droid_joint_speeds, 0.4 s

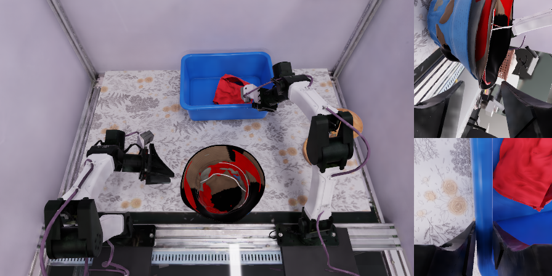R joints 9 118 96 -45 -29 -82, 472 -179 116, 29 52 -80, 94 1 34, 20. L joints 1 68 38 -49 72 -10, 155 152 176, 8 -94 -34, 0 -34 94, 50. Camera -186 16 976, 51 1 -86, 0 -100 -2

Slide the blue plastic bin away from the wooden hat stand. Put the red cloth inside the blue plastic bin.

[0.00, 0.00, 0.01, 0.00, 0.00, 0.00, 1.00, 0.00, -0.02, -0.01, 0.01, -0.02, -0.02, 0.45]
